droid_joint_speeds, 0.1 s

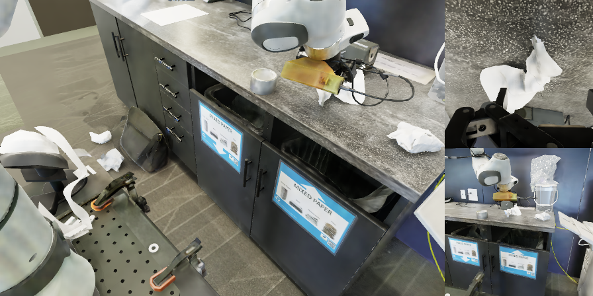R joints 2 38 4 -102 58 178 -65, 772 19 93, 60 12 -79, -21 98 0, 88. Camera 86 -315 480, 49 55 -68, 74 -67 0

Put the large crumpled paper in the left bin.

[0.01, 0.30, 0.00, 0.28, -0.05, 0.02, 0.03, 0.00]
